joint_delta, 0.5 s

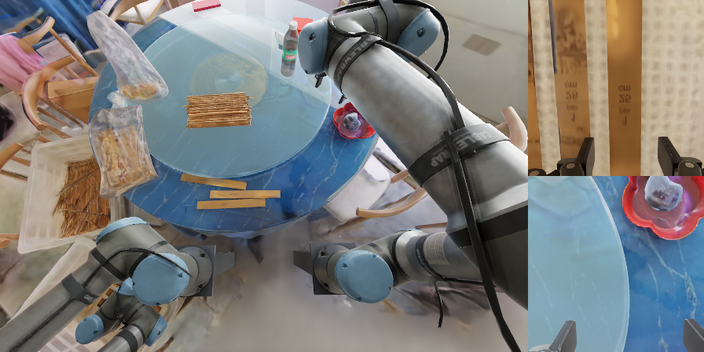R joints -72 -93 -98 -78 91 63, 524 -219 254, 0 -1 -100, -71 -71 0, 88. L joints 52 -160 -139 30 92 81, -172 541 -287, -1 0 -100, 88 -47 -1, 56. Camera 69 -10 763, 34 0 -94, -1 -100 -1

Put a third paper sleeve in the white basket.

L503638435427497502507
